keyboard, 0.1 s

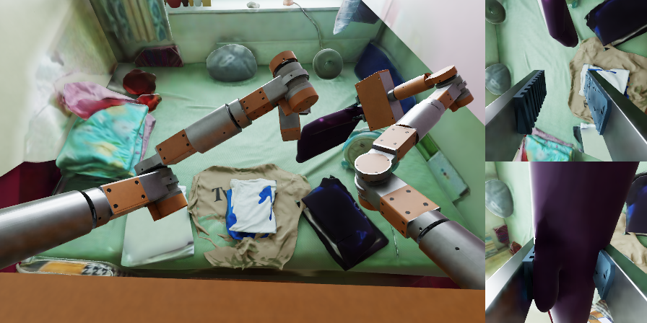R 373 542 622, -32 82 47, 31 56 -77, 30. L 133 460 499, 23 86 46, 7 45 -89, 35. Base. Camera 1022, 0 79 61, 100 1 0

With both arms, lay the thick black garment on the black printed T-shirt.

R> d2 f12 s4 q1 x30
